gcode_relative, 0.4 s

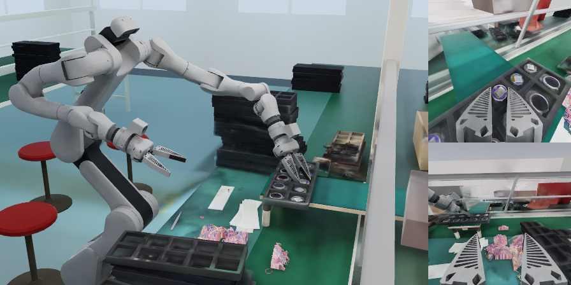R 345 -258 274, 94 -1 -35, -1 -100 -1, 119. L 743 27 166, 57 -42 -71, -60 -80 0, 41. Camera 974 -1609 903, -32 88 -34, 94 34 0

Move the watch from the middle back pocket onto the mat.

T2 G91 G1 X-5.0 Y2.0 Z25.0 A-0.2 B0.1 C0.0 S34.9
